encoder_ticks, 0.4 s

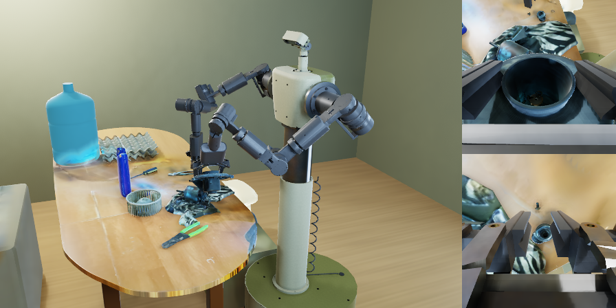R joints -29 78 34 -75 55 106 84, 436 -204 60, 0 0 -100, -58 -82 0, 23. L joints -134 -104 105 -85 -44 114 54, 460 90 186, -11 -63 -77, -98 17 0, 73. Camera 944 1678 871, -32 -88 -34, -94 34 0
1723,2931,2433,1198,2672,3250,3004,23,521,860,3241,1085,1545,3348,2667,73

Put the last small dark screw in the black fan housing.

1700,2938,2416,1276,2645,3174,2903,24,522,863,3239,1085,1545,3348,2669,32
